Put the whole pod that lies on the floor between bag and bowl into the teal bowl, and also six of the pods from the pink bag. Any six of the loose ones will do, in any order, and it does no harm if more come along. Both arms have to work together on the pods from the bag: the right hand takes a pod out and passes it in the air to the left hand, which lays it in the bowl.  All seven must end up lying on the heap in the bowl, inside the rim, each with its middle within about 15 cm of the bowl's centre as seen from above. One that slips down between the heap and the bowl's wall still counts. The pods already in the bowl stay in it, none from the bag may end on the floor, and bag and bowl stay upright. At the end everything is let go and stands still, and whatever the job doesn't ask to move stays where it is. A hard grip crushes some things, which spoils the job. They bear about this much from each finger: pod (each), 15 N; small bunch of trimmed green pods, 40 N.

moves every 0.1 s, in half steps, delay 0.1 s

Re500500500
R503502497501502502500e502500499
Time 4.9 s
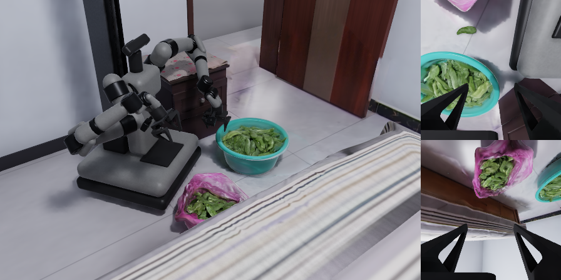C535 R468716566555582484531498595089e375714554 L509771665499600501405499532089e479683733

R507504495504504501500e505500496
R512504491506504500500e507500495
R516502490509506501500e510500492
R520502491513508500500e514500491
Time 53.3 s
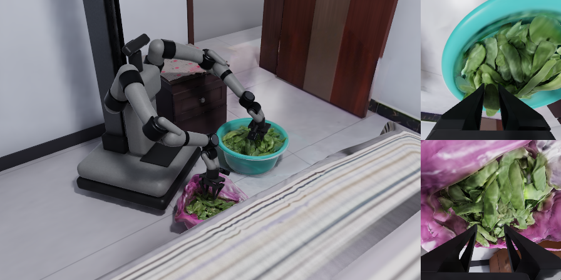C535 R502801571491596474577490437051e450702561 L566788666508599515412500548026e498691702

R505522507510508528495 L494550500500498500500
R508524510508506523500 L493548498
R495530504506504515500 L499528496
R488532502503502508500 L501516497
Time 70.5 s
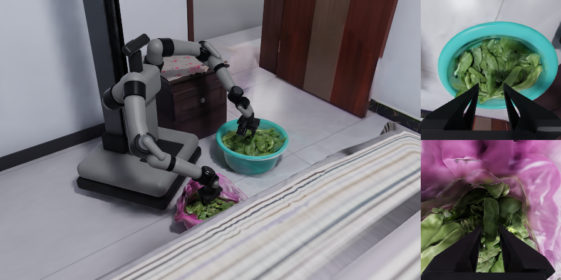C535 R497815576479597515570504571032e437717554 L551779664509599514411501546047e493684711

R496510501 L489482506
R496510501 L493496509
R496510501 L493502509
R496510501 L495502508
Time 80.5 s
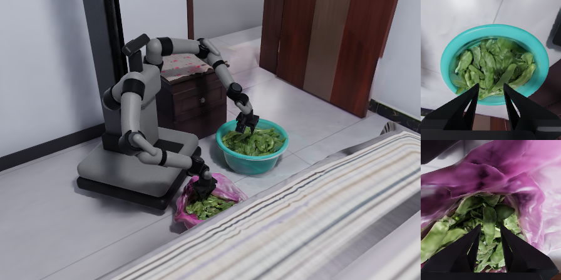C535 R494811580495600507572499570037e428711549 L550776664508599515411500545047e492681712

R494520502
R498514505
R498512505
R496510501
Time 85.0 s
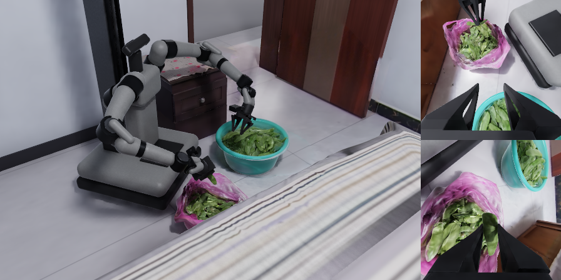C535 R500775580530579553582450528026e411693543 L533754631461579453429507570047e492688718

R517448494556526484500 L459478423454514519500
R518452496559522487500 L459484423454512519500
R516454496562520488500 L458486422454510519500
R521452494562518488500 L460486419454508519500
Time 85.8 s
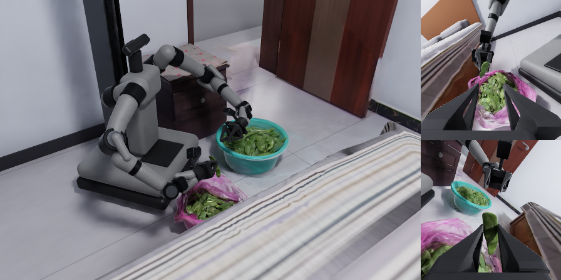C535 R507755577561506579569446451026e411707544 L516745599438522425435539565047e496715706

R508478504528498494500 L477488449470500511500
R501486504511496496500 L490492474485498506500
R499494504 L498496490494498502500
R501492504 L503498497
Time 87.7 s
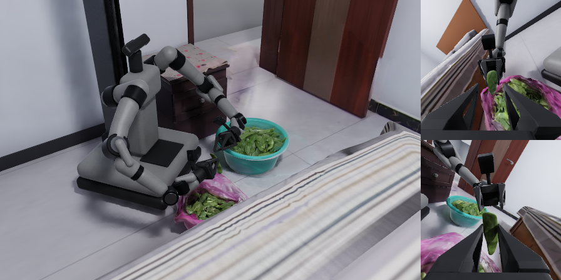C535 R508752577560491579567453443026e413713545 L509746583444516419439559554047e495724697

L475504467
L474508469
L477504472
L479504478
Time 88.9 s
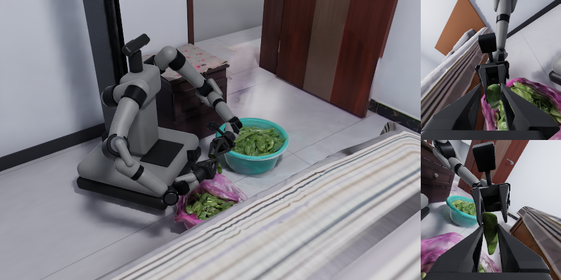C535 R508752577560491579567453443026e413713545 L503747575445518419441560553036e495725692

L496502499500500500495
L498500501500500500495
L500500500500500500495
hold
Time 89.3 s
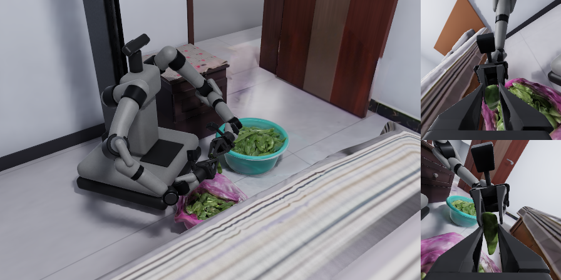C535 R508752577560491579567452443026e413713545 L502747575444518419441560554029e495725692

L503500501500500500495
hold
L502500499500500500495
L500500500
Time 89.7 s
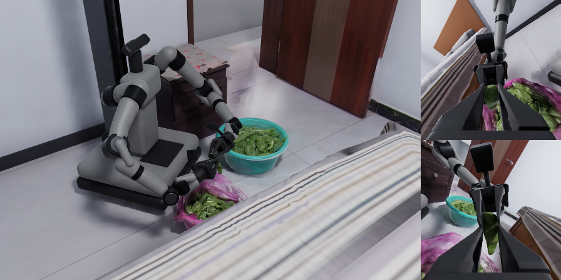C535 R508751577561491579567452443026e413713545 L502747575444518419441560554025e495725692

L500500500500500500495
L500500500500500500508
hold
hold
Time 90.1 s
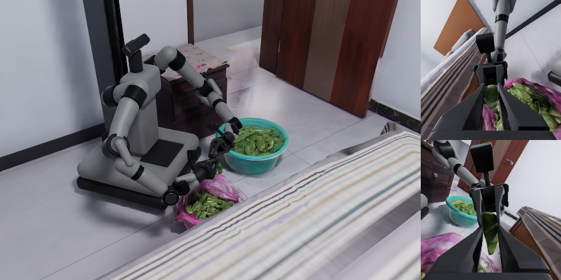C535 R508751577561491579567452443026e413713545 L502747575444518419441560554025e495725692

hold
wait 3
R500500500500500500515
R500500500500500500515
R499500498500500500510
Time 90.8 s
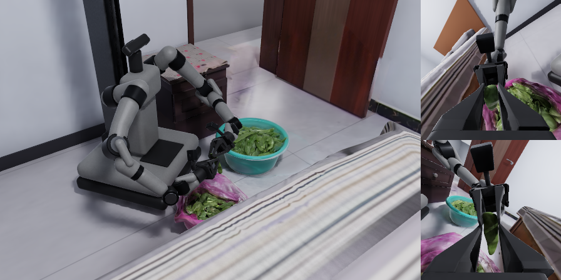C535 R508752577561491579567453443035e413713545 L502747575444518419441560554025e495725692

R498500494
R481504471497500503500 L518496525
R464510447494502507500 L533492550
R472528453475506526500 L547498587512498493500
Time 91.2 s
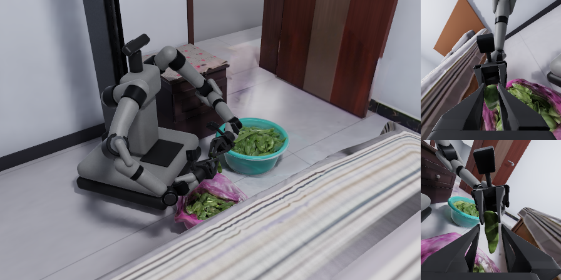C535 R506751575559492580568452445041e412711545 L503746576443517419441560554025e495724694

R490540478461508544500 L549510612524498489500
R510524492455510546500 L541516623532500484500
R521510488453514541500 L533530624539500484500
R518516491451514541500 L525532627543500482500
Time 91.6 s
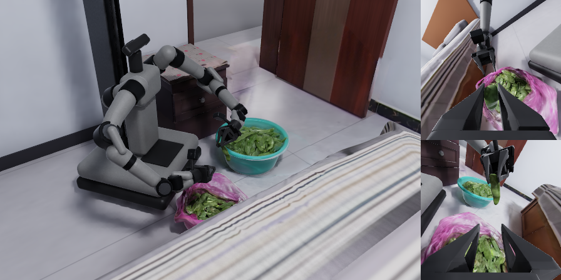C535 R503761573558531575580463453041e408697543 L511748597445534423445555563025e495714708

R516522496453514541500 L527530626543496482500
R518522498452516539500 L530530628542496480500
R519524499451516539500 L530536628542496480500
R521538505452516539500 L529538626540496481500
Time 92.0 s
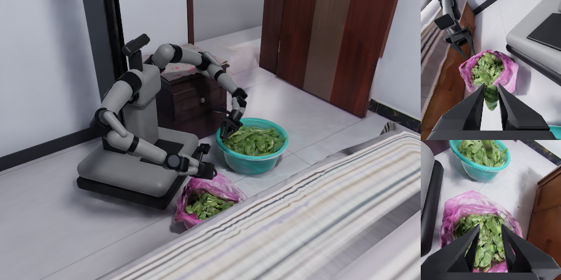C535 R504768572549567556586475455041e406685544 L516754619451557434450543575025e492701720

R524550514454514538500 L528540624539496484500
R523574521452512539500 L530542621537496484500
R521590528453512541500 L530544621536496482500
R523592528458512537500 L530546621536496482500
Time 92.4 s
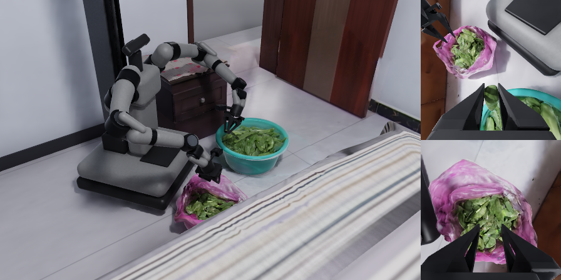C535 R507782573525595518586486451041e422689547 L522763646462580453452526584025e486691728

R522590526460512532500 L531548619534496483500
R519568523470508522500 L532548616534494483500
R511552524481504518500 L531550621534494483500
R506524511490502508500 L529546613530494483500
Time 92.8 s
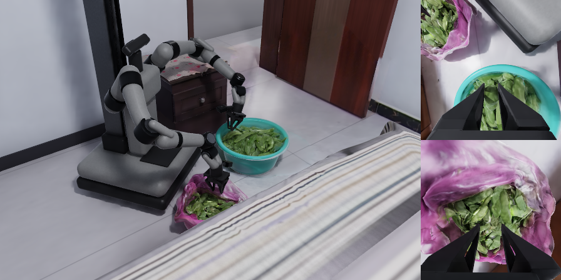C535 R510797576506600493584491447041e442701555 L527772665472591471453514587025e482687732

R506504500 L529540602526492484500
R500500494 L519532576519494489500
R500500494 L514524555514496491500
R500500494 L506512528507498495500
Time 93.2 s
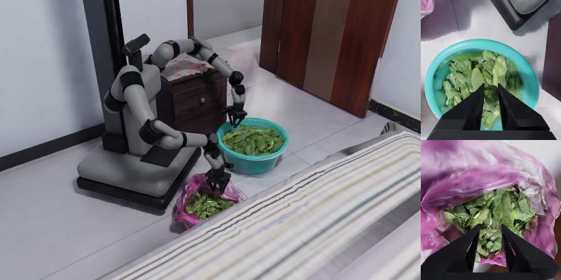C535 R511801578502599489584492447041e446704558 L533780686484598489451502587025e479685734

R502500495 L500504513
R501498497 L500502506
R501500497 L500502506
L500502506
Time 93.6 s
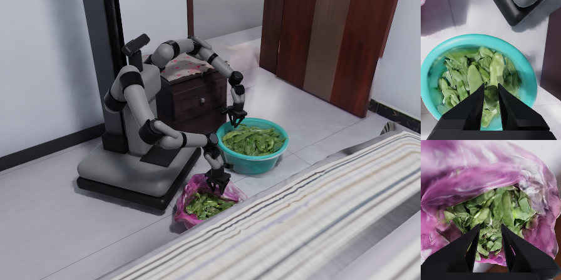C535 R511801578502599489584492446041e446704558 L534781687485598491451501587025e479685734

L500502506
L500502506
L499502504
L501500502
hold
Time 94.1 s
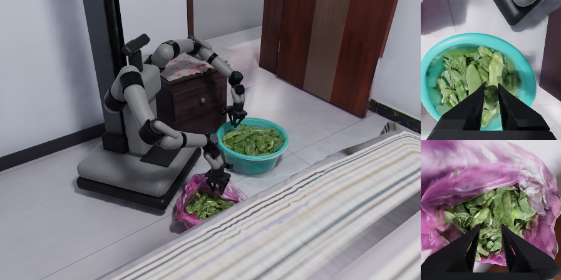C535 R511801578502599489584492447041e447704559 L533781688485598491450500587025e479685734

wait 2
R514516491495502504505
R525532482490504508505
R522536490491502510500
R513530506497500510500
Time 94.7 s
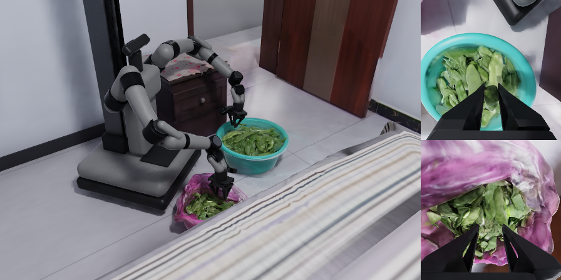C535 R515804572501598482583489445045e450706561 L533781688485598491450500587025e479685734

R502518510501500508500
R495508510502500506500
R493504509
R492504507
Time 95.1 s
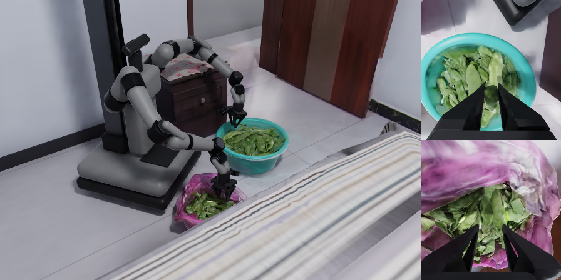C535 R517806573499598480583489445045e453708565 L533781688485598491450500587025e479685734

R492504507
R492504507
R494504507
R497502503
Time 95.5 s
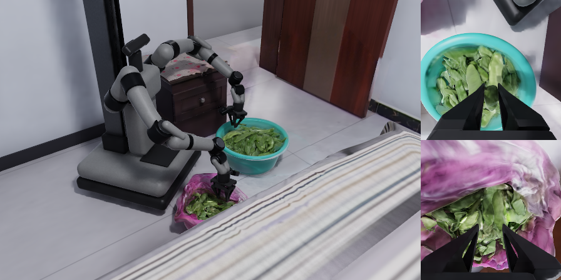C535 R516807573498598481583491445045e453708565 L533781688485598491450500587025e479685734

hold
hold
hold
R496498501504484505508 L500520500
R494496502505468509508 L499540503
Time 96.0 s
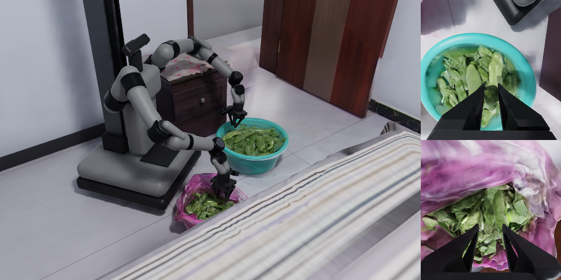C535 R516807574498598481583491445045e453708565 L533781688485598491450500587025e479685734

R494488496507454508505 L496550501
R500480489509444507500 L495548491
R494482489510440509500 L498532488
R493484494510440509500 L500518494
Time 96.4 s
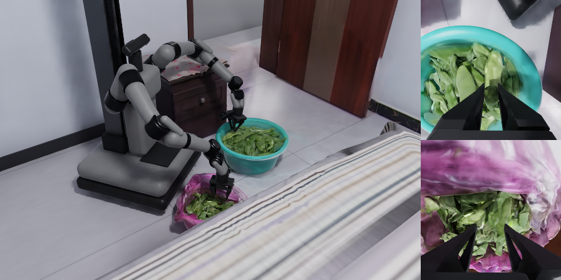C535 R514807575495599487598502480053e451701563 L533790690485598492450500587025e481689734

R493484494511438507500 L502510493
R493486494513438506500 L504508492
R493488486510440505500 L501506491500500500516
R491490486510440503500 L501502491500500500516
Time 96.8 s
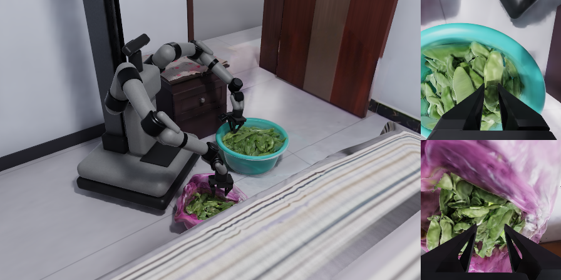C535 R512805577495600494596507527053e449696560 L533792690485598492450499586028e481691733

R492494495511440502500 L500500494500500500510
R497496497513440502500 L500500494
R504496501516440498500 L500498494
R506496511518438498500 L500496494
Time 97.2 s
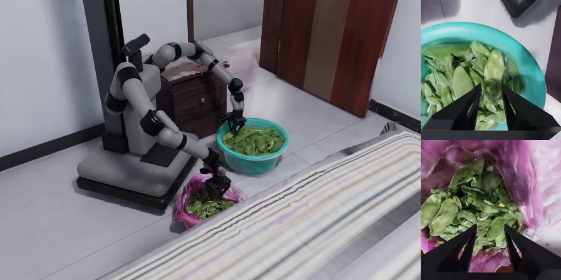C535 R508804574491600498574508567053e449695560 L533792690485599492449499586039e481691733

R500504517519438499500 L500476494
R497506516520438497500 L497458497
R498506518522438496500 L493440494
R495504517520440497500 L491436503
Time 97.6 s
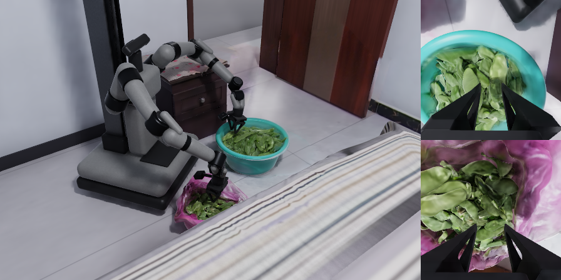C535 R507805574491600503535500594053e452698563 L533787687485598490450501587039e480688734

R496504518520444497500 L482436498
R496502518520448497500 L478434491
R497502516516464498500 L481448494
R497500516513476500500 L487462500
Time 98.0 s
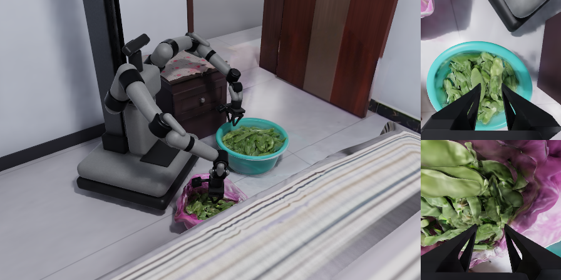C535 R506807574490599509496491600053e455701566 L530775685485598491450501587039e476681736

R500498517510488498500 L491482505
R498496513508496499500 L491496505
R498496511506500500500 L495500504
R499496509 L495500504
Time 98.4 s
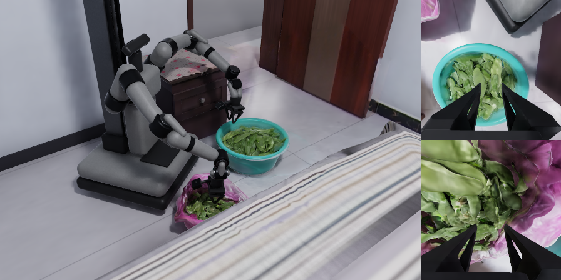C535 R506807575490599511488488599053e455702566 L530771685486599491450501587039e475678736

R500496506 L495500504
R500496506 L495500504
R500496506 L495500504
R499498504
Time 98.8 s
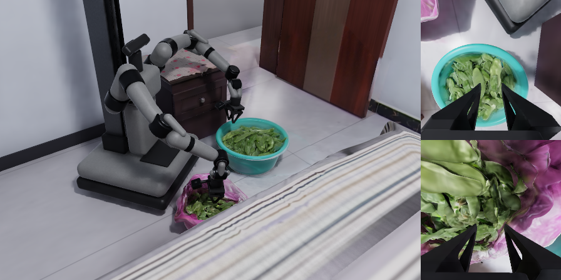C535 R505807576490599511488487598053e455702566 L529771685485599491450500587039e475678736

hold
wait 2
R498518505493492498495
R493536509486482497495
R491548505485484499495
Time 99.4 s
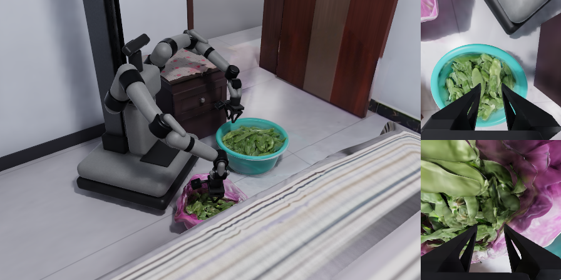C535 R505808576490599511485488598049e455703566 L529771685485599491450500586039e475678736

R495548504491490499495
R499534498493496498500
R498522494
R500516494
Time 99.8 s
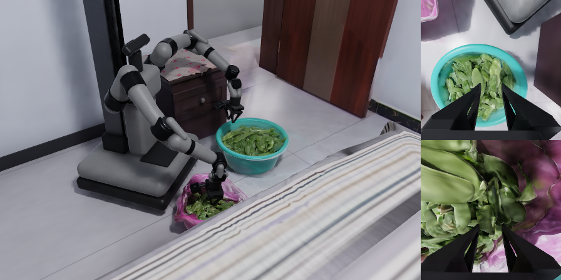C535 R504815578490599506479492597042e456707568 L529771685485599491450500586039e475678736

R502512495
R503510497
R503508497
R502506499
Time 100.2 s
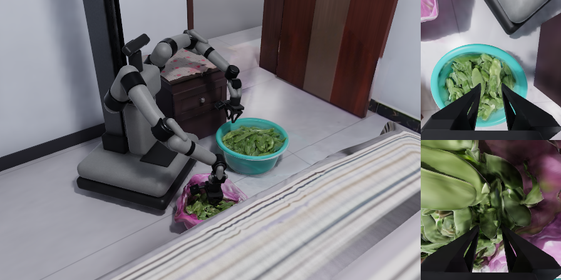C535 R503817578490599505479493598042e456708569 L529771685485599491450500586039e475678736

R501504497
R503502497
R503504497
R503502497497500499495e496510495
R501502496498500501495e493508494
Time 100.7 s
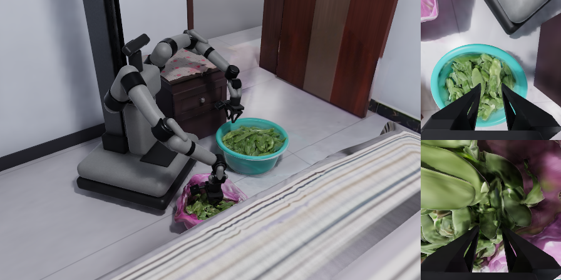C535 R504818578491599505479493598041e456708569 L529771685485599491450500586039e475678736

R495502493498500501495
R495502493
R498500494498500501495
hold
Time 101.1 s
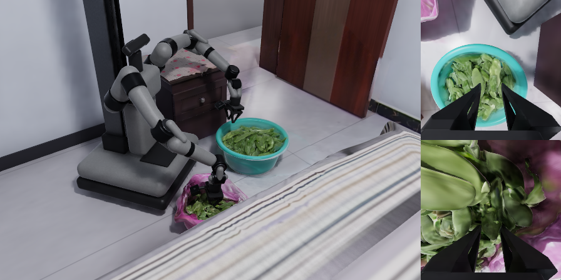C535 R504818578490599505479493598035e456709569 L529771685485599491450500586039e475678736

hold
R504500499
R503500497499500498495
R502500499499500498508
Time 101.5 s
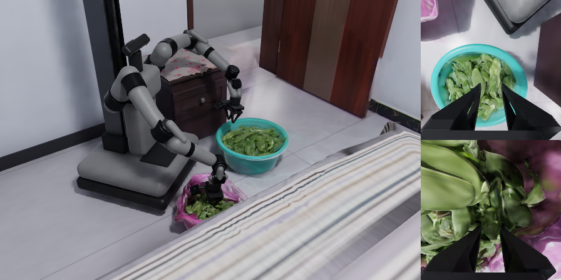C535 R504818578490599505479493598034e456710568 L529771685485599491450500586039e475678736

hold
hold
hold
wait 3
R502480499 L494488472489500506515
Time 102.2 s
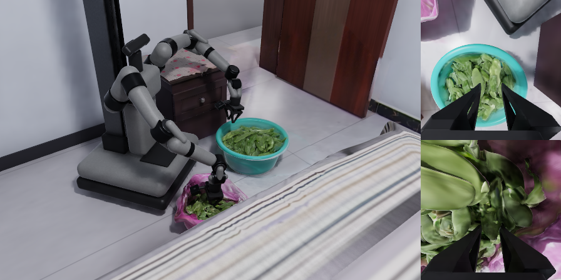C535 R504818578490599505479493598033e455709568 L529771685485599491450500586039e475678736

R504460501 L489476447481500511515
R505436496 L490470431477502513509
R506422498 L491466424475502513500
R504416501512518493500 L490466421473502514500
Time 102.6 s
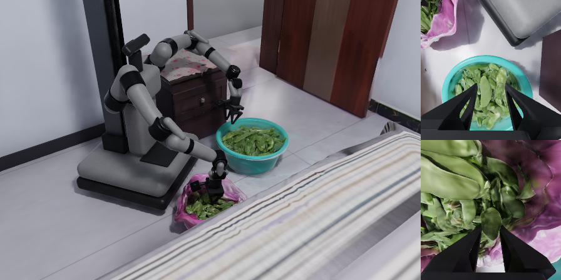C535 R505810577491600505480494598033e453704565 L526767676477595479448506585053e476679736

R502414499522536485500 L491468422473502514500
R502418489531550485500 L490468425473502514500
R502420487535554485500 L485470425476502515500
R504422494539554486500 L487470424476502515500
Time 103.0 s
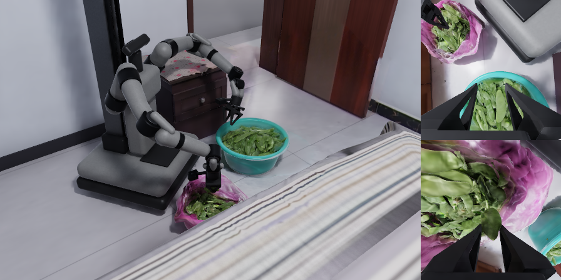C535 R505793578504597523505477597033e443694556 L524760661468587462447516583053e479682733

R499424498543552489500 L489470423473502514500
R502426499547550494500 L487472424473500514500
R503428503552546496500 L486474422473500514500
R508432510557544494500 L487474419473500512500
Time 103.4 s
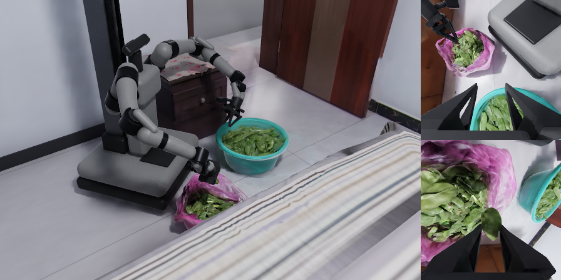C535 R506779576522587544536450579033e430688549 L520754646458575449445524580053e483686731

R506442511558544496500 L489474417473500512500
R502456510560542501500 L487476418473500514500
R503460509560540501500 L489478417473498512500
R505462507563536503500 L489480417473498512500
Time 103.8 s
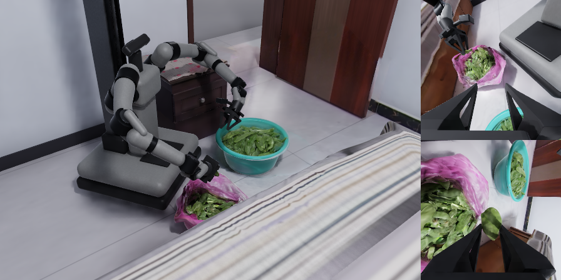C535 R507768577540565564555427540033e424687547 L517749631452561437443532575053e487692727

R503462503566532506500 L489482417475498513500
R505462502567528508500 L488482415475498513500
R506460504569526507500e492544495 L487482413473498512500
R508462504569522507500e497548497 L488482415473498512500
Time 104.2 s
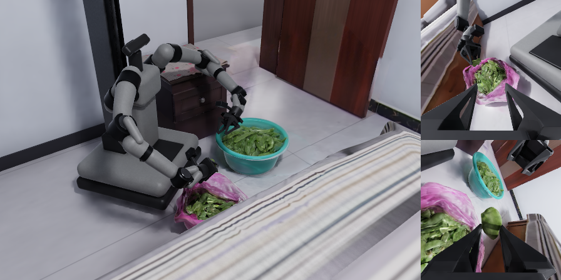C535 R508761577553536577563423492033e422693546 L514746615447545428439539569053e491701720

R500472506568516511500 L486484416475498513500
R497480503563510515500 L486480416473498514500
R501474508560504512500 L488480415473498512500
R505478507544502505500 L489484429476498511500
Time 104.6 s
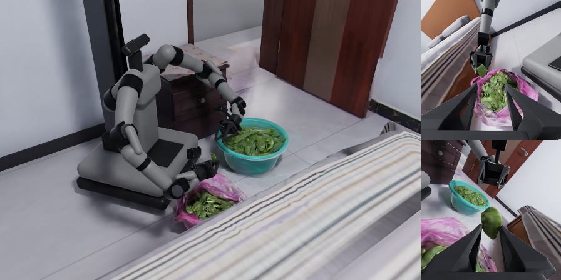C535 R508754576561504579566442453033e422701546 L511743599445528422435544562053e494711712

R503486508531502504500 L489486442482498509500
R501494508518500502500e491518499 L498490467489496504500
R500496506506500500500e490512497 L503494486494498500500
R499500504 L508496497
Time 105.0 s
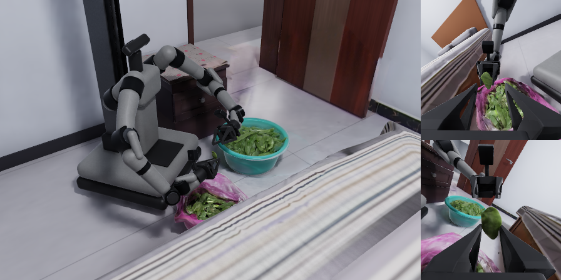C535 R509751577561491579567453442033e422705547 L509741590444517419432546557053e495717706

L506498498
L503498497
L503498497
hold
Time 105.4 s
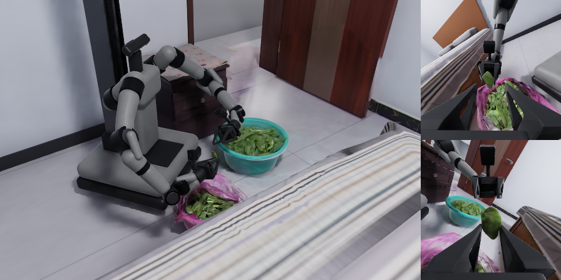C535 R509751577561492579567453443033e422705547 L510741590444517419432546556053e495717706

hold
hold
hold
hold
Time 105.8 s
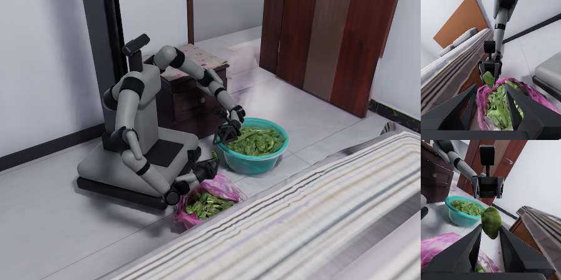C535 R509751577561491578567453442033e422706547 L510741590444517419432547556053e495718705

hold
L501504485506516500506
L502506470512532498506
L497500452513546500500
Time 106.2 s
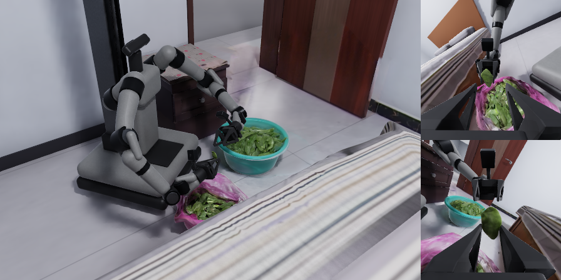C535 R509751577562491578567453442033e422706547 L511744589439521423436544563057e496718700

L495492444512554498500
L478496446508542499500
L461498451503526501500
Re488510496 L460506466502514499500
